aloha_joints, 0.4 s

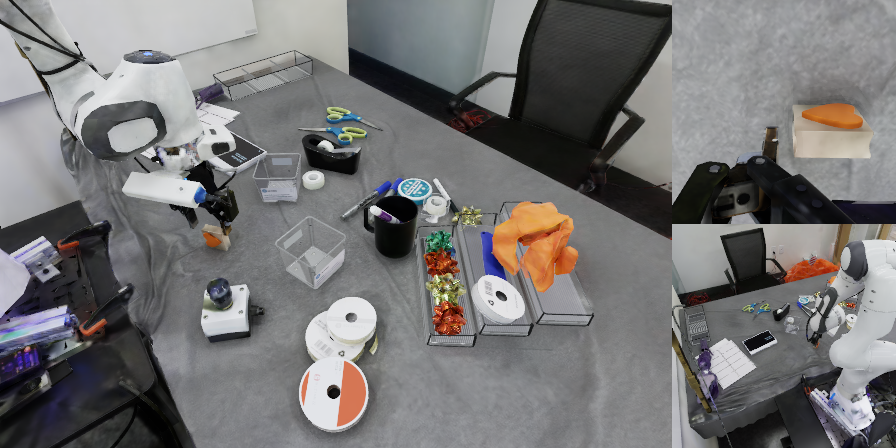R joints -26 16 12 -156 -22 171 -31, 382 -61 57, 0 0 -100, -58 81 0, 75. Camera 267 -716 612, 39 62 -68, 82 -58 -5
[-0.458, 0.274, 0.205, -2.722, -0.380, 2.988, -0.535, 0.85]

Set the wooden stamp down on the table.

[-0.385, 0.355, 0.128, -2.683, -0.430, 3.028, -0.490, 0.85]
